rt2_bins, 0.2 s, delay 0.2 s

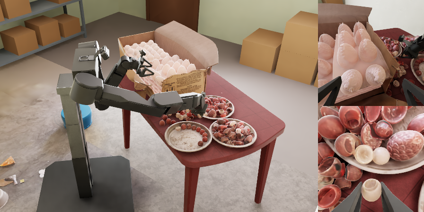R 632 30 42, 25 28 -93, 82 -56 5, 29. L 360 240 264, 93 1 -37, 0 -100 -1, 99. Camera 172 -1542 1217, 11 82 -56, 99 -13 0

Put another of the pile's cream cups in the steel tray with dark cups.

0 128 128 127 128 128 128 194 128 128 128 128 128 128 2
